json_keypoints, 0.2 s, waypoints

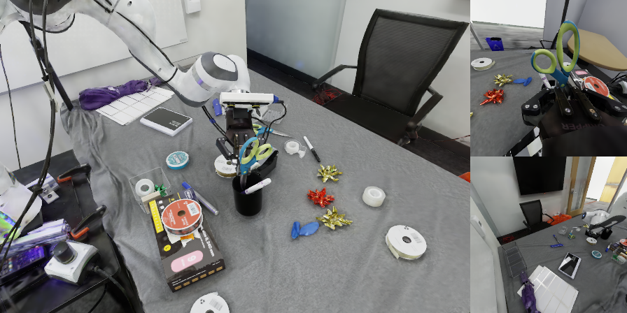R 547 -311 145, -46 -77 -43, -88 44 15, 21. Camera 272 -725 628, 39 64 -66, 82 -56 -6
{"arm": {"points": [601.8, -217.7, 196.5, 564.8, -319.8, 141.5, 528.3, -301.6, 147.6]}}

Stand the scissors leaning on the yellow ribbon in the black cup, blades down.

{"arm": {"points": [603.1, -214.6, 182.0, 555.7, -310.0, 125.7, 538.0, -300.8, 128.7]}}
